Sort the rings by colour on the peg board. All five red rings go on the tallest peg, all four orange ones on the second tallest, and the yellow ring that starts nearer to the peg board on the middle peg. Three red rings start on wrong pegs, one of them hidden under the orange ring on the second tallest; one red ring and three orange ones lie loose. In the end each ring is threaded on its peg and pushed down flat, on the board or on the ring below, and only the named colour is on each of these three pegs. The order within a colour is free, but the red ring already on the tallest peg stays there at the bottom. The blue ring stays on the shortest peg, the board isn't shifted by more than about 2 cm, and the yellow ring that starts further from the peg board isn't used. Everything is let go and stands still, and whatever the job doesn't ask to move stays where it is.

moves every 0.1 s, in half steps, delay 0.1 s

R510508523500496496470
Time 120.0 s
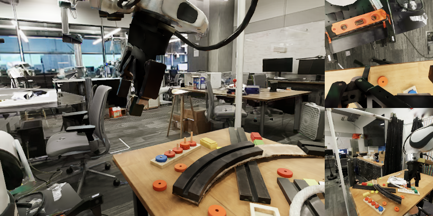C512 R482518348462592509458474587082e416415276

R520516545499494492470
R537530585499488484472
R550540616498484480482
R559546640496482480491
R562550649496480480500
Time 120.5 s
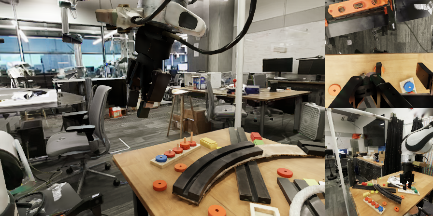C512 R487522357471595507450478584051e422412281

R567554655496482480500
R569556657496482480500
R569556657494484480500
R573556655494482478500
R574556651494482476500
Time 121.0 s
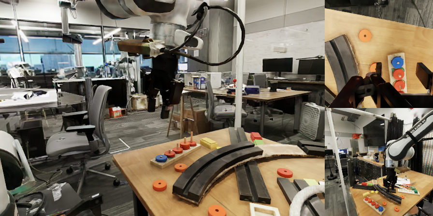C512 R498531383485599504436487576051e440408301

R574556649494482476500
R567560637494486480500
R562562627497490484500
R550568600497494490500
R540572575498498494500
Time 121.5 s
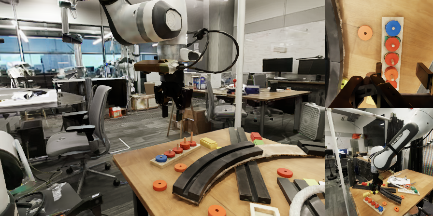C512 R508541407498600501427498569051e455411321

R528552548
R520530528
R513508517
R511496511
R509492507
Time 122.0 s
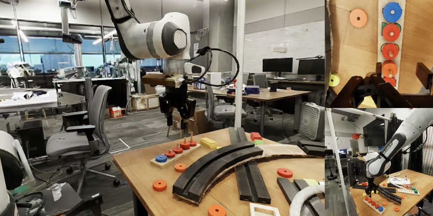C512 R511549414498600500427498568051e462416330

R506494505
R504496504
hold
hold
hold
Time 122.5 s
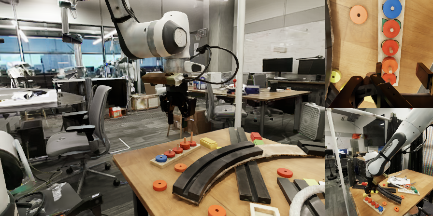C512 R512548415500600500427500568051e462416330

hold
hold
R500520496500500500509
R499540492500502500509
R499560492500502500507
R499574490
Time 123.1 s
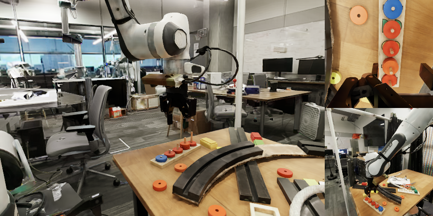C512 R512550414500600500427500569061e463417331

R497576492
R497574492
R498566496
R498560496
R498550498
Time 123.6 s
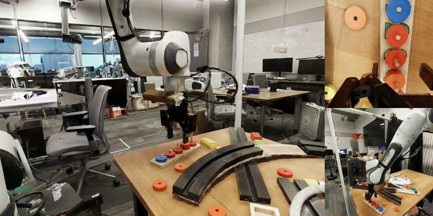C512 R512563413499600499428500569061e468421337

R500542498
R500530498
R502520500
R502512500
R502506500
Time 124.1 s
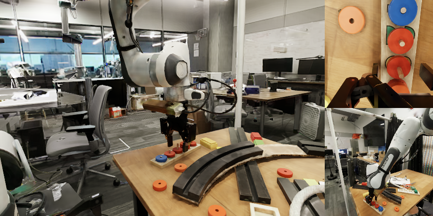C512 R512570413499600499428500569061e470424340

hold
hold
hold
hold
R498502498500500500460
R498502498500500500460
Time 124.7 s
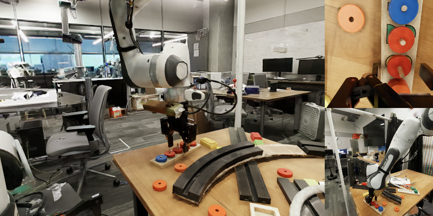C512 R512570413500600500428500569059e470424340

R498500498500500500460
R498500498500500500460
R500500498500500500461
R500500498500500500464
R498500498500500500464
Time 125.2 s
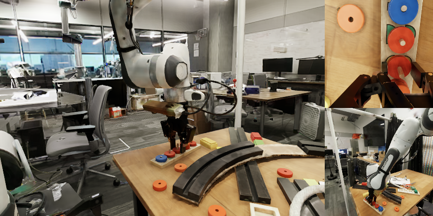C512 R512570413500600500428500569036e470424340

R498500498500500500464
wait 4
R498494494
R495488490498500500490
R495480490
R495470492
R498462494
R498456494
R497454492
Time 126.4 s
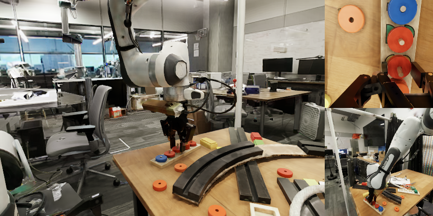C512 R512569413500600501428500569036e469423340

R495452490
R493452491
R493452491
R500436498
R507422507
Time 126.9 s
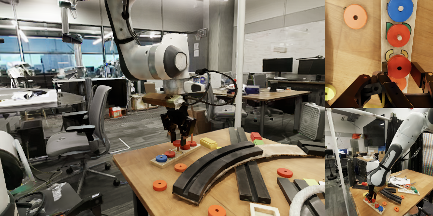C512 R513563413501600501428500569036e467421337

R533428535
R557442566
R571466579500500504490
R575488584
R557518564498498506490
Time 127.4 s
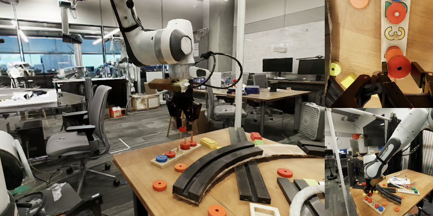C512 R520552420503600501428501570036e467420336

R538538545497498508490
R522534526497496508490
R513520517497496508490
R509504513498496506490
R509494511498496506490
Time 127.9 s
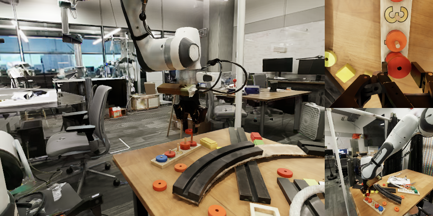C512 R525557426502600501429501571036e471426342

R507492509498496506490
R507494507498494506490
R504496506498496506490
R500500506
R496502504
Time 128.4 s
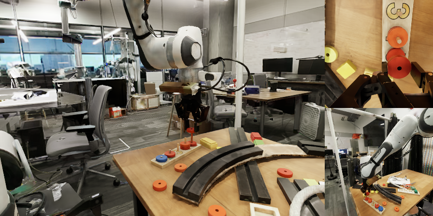C512 R526556426502600500428501569036e472426342

R494502504
R494502502
R496500500
hold
hold
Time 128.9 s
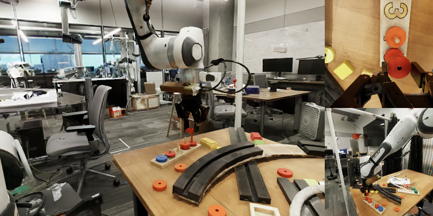C512 R526557427499600500428500569036e473427343

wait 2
R500500500
R502504500
R502508500
R502510500
R502510502
R502510504
R504508504
R504506506
R507504507
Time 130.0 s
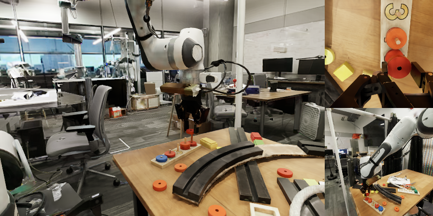C512 R526558427499600500428500569036e473427343

R507504507
R507506507
R507506507
R507506507
R507506507
R507506507
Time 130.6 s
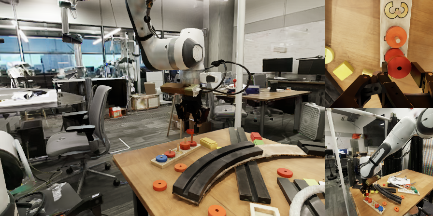C512 R526558427499600500428500569036e473428343

R505506508
R504508506
R502508504
R502506502
R502502502
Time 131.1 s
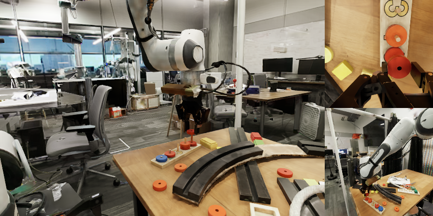C512 R527559428499600500428499569036e474428344

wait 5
R502512500
R502524500
R502534498
R502542498
R502542498
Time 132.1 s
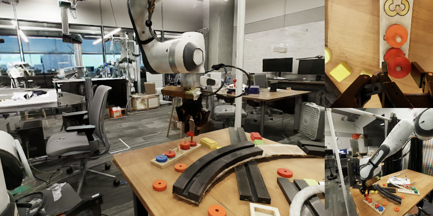C512 R527561428499600500428499569036e475429345

R502538498
R502530498
R504524498
R504516498
R504508498
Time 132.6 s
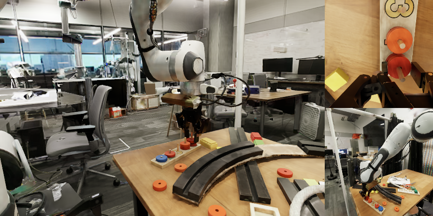C512 R526567428498600500428499569036e476432347

R504504500
R504504500
R502494496498498498517
R499482492498498498517
R499466492498498498516
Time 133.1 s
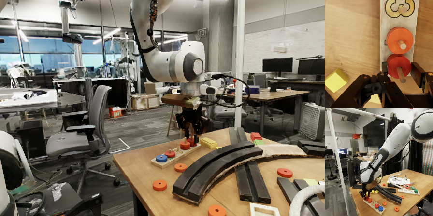C512 R526568428498600500428499570039e476432347

R497448490498498498510
R499428488
R497412482
R502420474494516500500
R505432467494532502500
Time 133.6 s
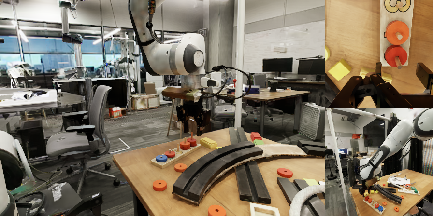C512 R528560429500600501428499570052e475429345

R511454461494554502476
R511470461496568502476
R511482461496578502479
R509488461496582504489
R507488461496584504500
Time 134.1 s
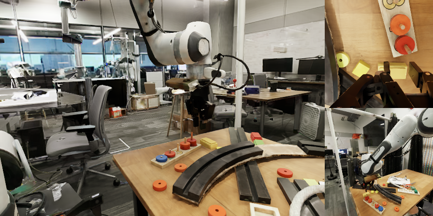C512 R534554425501600501459499591028e473426342

R507488459496584504500
R507488461496584504500
R507488461496584504500
R507488461498584504500
R507488461498584504500
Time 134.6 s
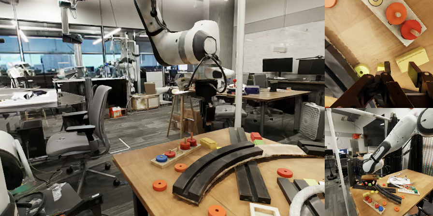C512 R539554420501600501503499600028e472426342

R505488461498584504500
R505490461498586504500
R503490462496586504500
R503492462496586504500
R503494464498584504500
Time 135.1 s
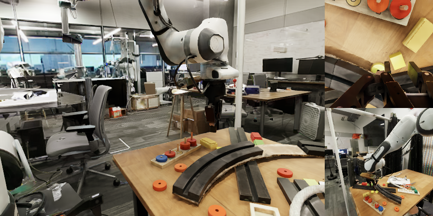C512 R545553416502600501552498586028e472426343

R505496465498584504500
R507506463498572504500
R509514461498560506500
R505534467498540506500
R502552472498524506500
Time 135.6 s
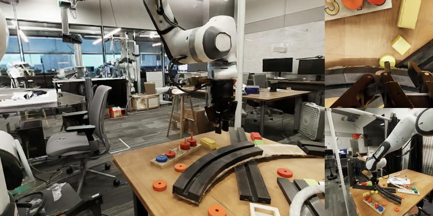C512 R550553410502600501582498557028e472426343

R497546482498514504500
R495532490498510502500
R494516496500508502500
R494504498502508502500
R494500500502508502500
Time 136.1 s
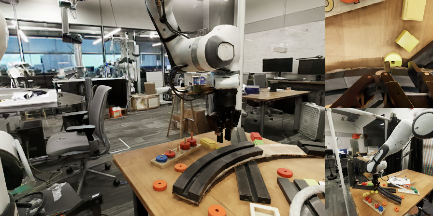C512 R551559407501600499585500552028e473429345

R496498500502508502500
R496498500502506500500
R496498498
R496500498
R494500498
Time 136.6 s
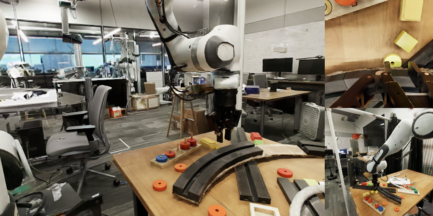C512 R551559408501600500587500549028e473429345

R494500496
R496500496
R496498498
R496496498
R496496500
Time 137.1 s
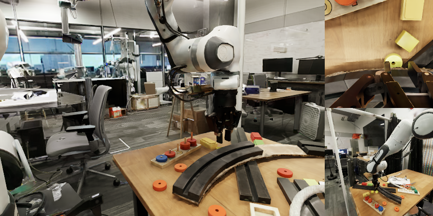C512 R550560407501600500587500549028e473429345

R496496500
R498496500
hold
hold
hold
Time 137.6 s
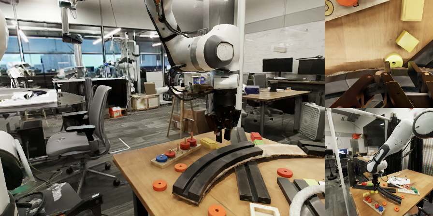C512 R550559407501600500587499549028e473428344

hold
hold
R500516500498500500474
R500530502498500502474
R502542502498500500476
R506552504500500500486
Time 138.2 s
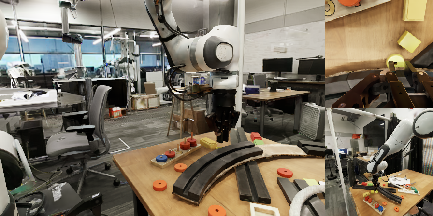C512 R549560407500600500587500549012e473429345

R508554505500500500495
R510554505
R510546505
R512540505
R512530505
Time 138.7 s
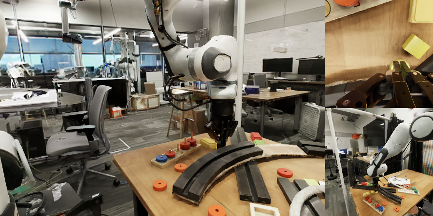C512 R548567407500600499587500549002e475431347

R513524507
R513518507
R513516507
R513514507
R513514507
R513514507
R513514507
R513512507
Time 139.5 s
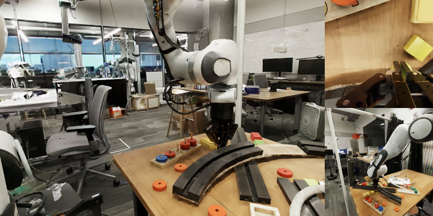C512 R548569407500600499588500548002e475432348

R513508507
R508504505
R504500504
hold
hold
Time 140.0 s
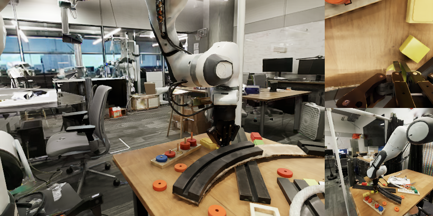C512 R550571408500600500587500549002e477434349

hold
R496498498
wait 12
R498500498
hold
hold
hold
hold
hold
hold
hold
R500514500
R500516500
R496518500
R492520499
R484522499
R474522500
R466522501
R456522500
R452520498
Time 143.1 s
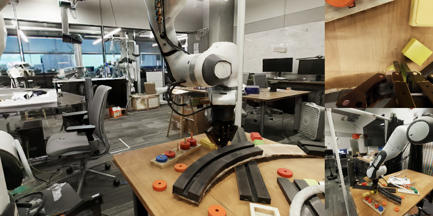C512 R548571408500600499587501550002e476434349

R452522498
R454522496
R459522495
R463522495
R467522495
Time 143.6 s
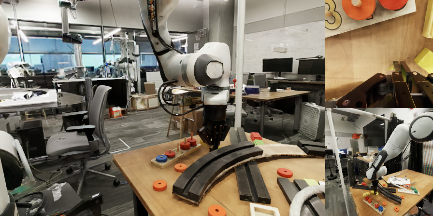C512 R542571409499600499586501551002e473432349

R469522494
R473522494
R475522494
R475522494
R480522496
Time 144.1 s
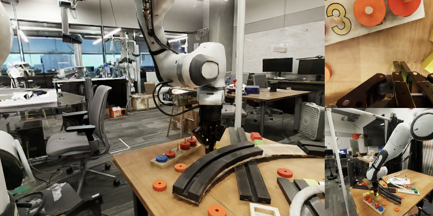C512 R539571409499600499586501551002e472431348

R484522495
R488522495
R490522495
R500500500500500500498
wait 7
R500492500500500500540
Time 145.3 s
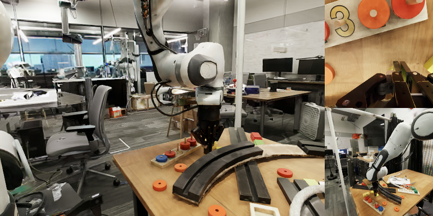C512 R538571409499600499586501551002e471430348

R500482498500500500540
R507480491500500500540
R513480485500500500540
R520484478500500498532
R524490472500500498523
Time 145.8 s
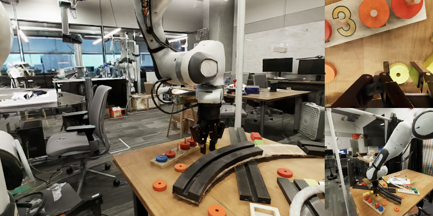C512 R538569408498600500586502550035e471430347

R520502474500498498514
R516512479500496498505
R511518487
R510522495
R510522499
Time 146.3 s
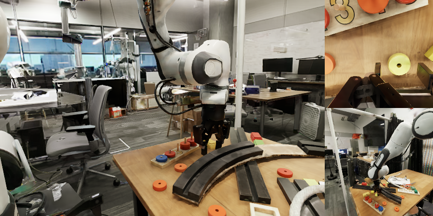C512 R540570405497600499587503550054e473429346

R512522503
R514518503
R516514505
R517512507504498496500
R517510507504498494500
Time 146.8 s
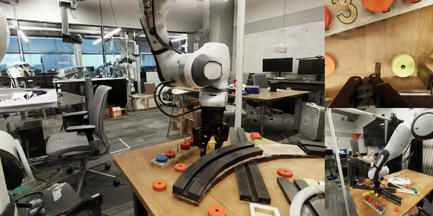C512 R539572404496600498586504550054e473430347

R517510507504498494500
R514510505
R510508503
R506504502
hold
